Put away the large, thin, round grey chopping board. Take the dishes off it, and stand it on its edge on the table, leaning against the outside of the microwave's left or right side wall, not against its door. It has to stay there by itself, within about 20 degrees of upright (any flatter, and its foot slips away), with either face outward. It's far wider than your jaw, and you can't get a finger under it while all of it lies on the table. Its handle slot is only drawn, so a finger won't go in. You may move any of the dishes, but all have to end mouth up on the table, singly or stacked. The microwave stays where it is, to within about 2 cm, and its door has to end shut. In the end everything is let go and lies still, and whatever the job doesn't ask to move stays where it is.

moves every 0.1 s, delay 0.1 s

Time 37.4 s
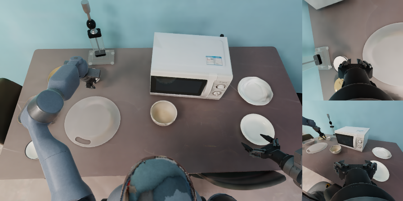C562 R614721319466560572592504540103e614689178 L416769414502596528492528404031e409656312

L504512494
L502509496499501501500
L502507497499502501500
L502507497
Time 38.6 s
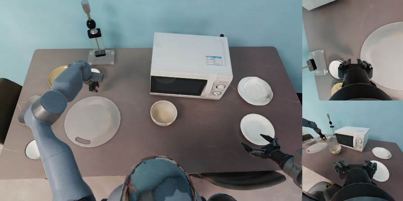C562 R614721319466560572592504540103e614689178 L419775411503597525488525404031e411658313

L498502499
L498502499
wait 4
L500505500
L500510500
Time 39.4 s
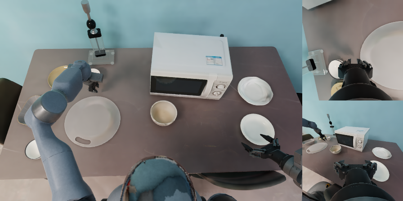C562 R614721319466560572592504540103e614689178 L419775411503597525488525404031e411659313

L499512500
L499510501
L500507501
L501505500
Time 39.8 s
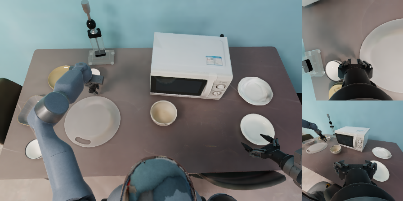C562 R614721319466560572592504540103e614689178 L418780411502597525488525404031e411661314

L501503500
L500504500
L500504499
L501506497
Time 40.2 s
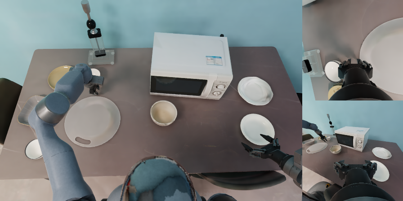C562 R614721319466560572592504540103e614689178 L418781411502597525488525404031e411662314

L500505487
L499505477
L499505464
L500500500500500500500
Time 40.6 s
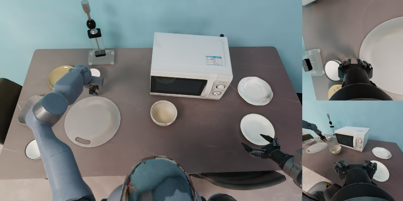C562 R614721319466560572592504540103e614689178 L418781409502596527489527404030e410661313

L500500500500500500500
L503499510
L498500499
Le501501501
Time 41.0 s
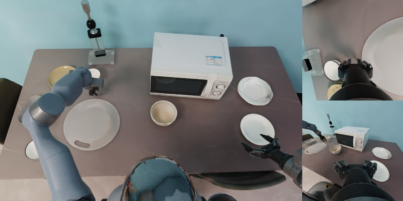C562 R614721319466560572592504540103e614689178 L418781409501596527489527404030e408659312

hold
hold
L500500496
L500501492499501499500
L500502489
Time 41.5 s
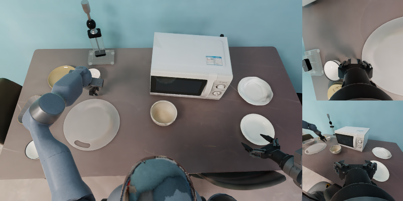C562 R614721319466560572592504540103e614689178 L418781409502596527489527404030e408659312

L499502489499501499500
L499502487
L498502484
L499502482
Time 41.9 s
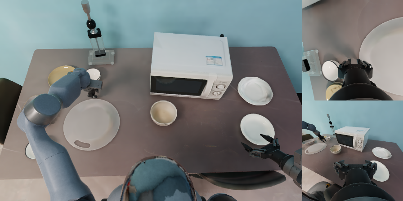C562 R614721319466560572592504540103e614689178 L418781405503596527488527404030e405657310

L499502482
L500502482
L499502482
L499502481
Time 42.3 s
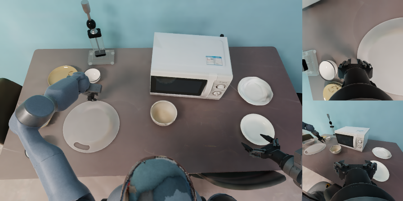C562 R614721319466560572592504540103e614689178 L418781399503596527488527405030e402654307

L499502481
L499502481
L499502481
L499502479
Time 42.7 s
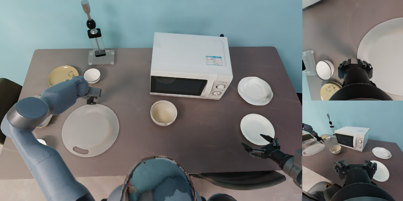C562 R614721319466560572592504540103e614689178 L417781393503596527488527405030e398652304

L499502478
L499502477
L499502477
L499501476
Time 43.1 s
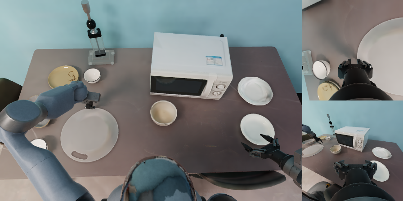C562 R614721319466560572592504540103e614689178 L417781386503596527488527405030e394649300

L499501476
L499502476
L499501477
L499501477
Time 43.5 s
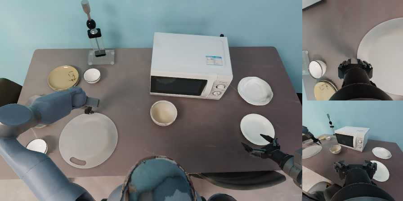C562 R614721319466560572592504540103e614689178 L417781378503596527488527404030e390647295

L499501477
L500501477
L500501477
L500501477
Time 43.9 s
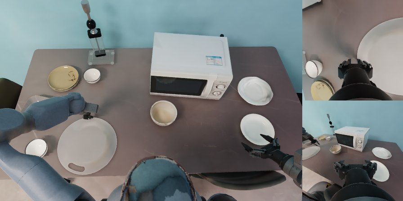C562 R614721319466560572592504540103e614689178 L417781370503596527488527404030e386646290

L499501477
L499501477
L499501477
L500501477
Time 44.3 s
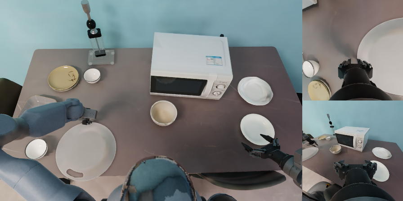C562 R614721319466560572592504540103e614689178 L416781362503596527488527404030e383645285

L500501477
L500501477
L499501477
L500499481
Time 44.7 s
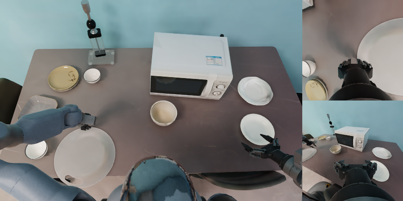C562 R614721319466560572592504540103e614689178 L416781354503596527488527404030e379644280

L500498486
L501492492
L500486495501500499500
L500486496505500499500
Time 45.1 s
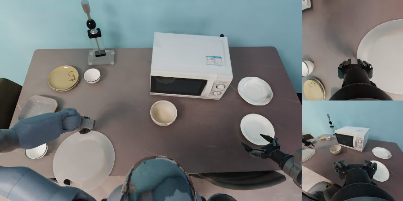C562 R614721319466560572592504540103e614689178 L416779349503596526488527404030e377644275

L500490493508500499500
L502490488512500497500
L503488486515500496500
L504490485513500497500
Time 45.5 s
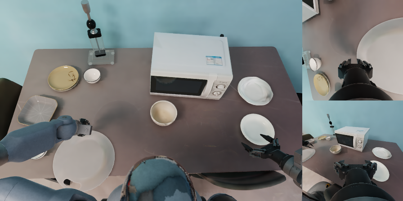C562 R614721319466560572592504540103e614689178 L415775347505591540488540409030e371646262

L506490488512500497500
L504491494509500498500
L504495494505500498500
L502495500503500499500
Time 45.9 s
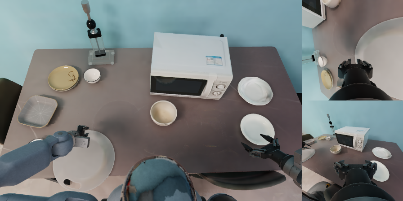C562 R614721319466560572592504540103e614689178 L416772342507585553489553416030e366654245

L502498500e500498500
L502498502e501495504
L501499501
hold
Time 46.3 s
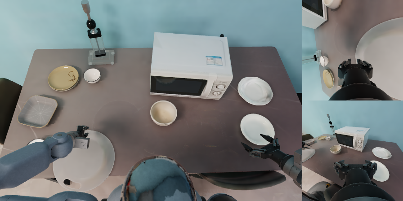C562 R614721319466560572592504540103e614689178 L416772342507584554490554417030e366654244

L501498501
L501498501
hold
hold
